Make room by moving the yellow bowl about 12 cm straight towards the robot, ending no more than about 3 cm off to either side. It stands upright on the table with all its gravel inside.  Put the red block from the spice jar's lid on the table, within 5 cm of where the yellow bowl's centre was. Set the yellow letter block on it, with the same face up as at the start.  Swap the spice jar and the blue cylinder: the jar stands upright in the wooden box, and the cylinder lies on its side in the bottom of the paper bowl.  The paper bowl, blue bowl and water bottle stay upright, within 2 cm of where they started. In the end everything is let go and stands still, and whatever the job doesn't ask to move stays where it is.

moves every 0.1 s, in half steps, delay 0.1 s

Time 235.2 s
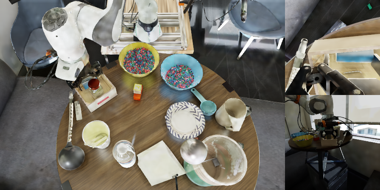C563 R443674349499600501584500554076e494569450

R507504507
R507504507
R507502507
R507500507
R506498505
R503494505
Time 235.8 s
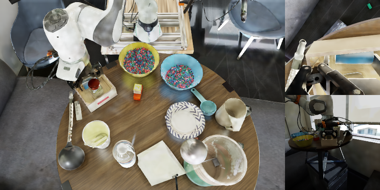C563 R444676349500600501584500554076e494569450

R503494505
R502496503
hold
hold
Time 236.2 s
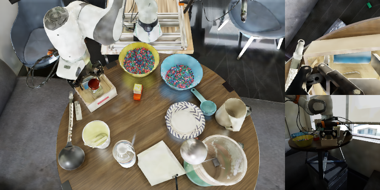C563 R444675350500600500584500554076e494568451

hold
hold
hold
R499500498500500500460
R499500498500500500460
